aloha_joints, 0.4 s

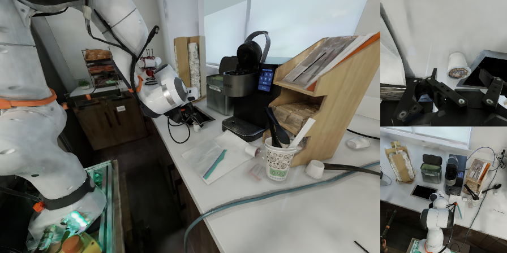R joints -4 12 13 -139 -62 178 60, 545 168 44, 46 8 -88, -17 99 1, 88. Camera 239 -461 423, 34 80 -49, 90 -43 -8
[-0.070, 0.202, 0.230, -2.433, -1.080, 3.106, 1.042, 1.00]

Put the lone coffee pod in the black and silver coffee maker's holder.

[-0.038, 0.208, 0.205, -2.421, -1.080, 3.098, 1.043, 0.66]
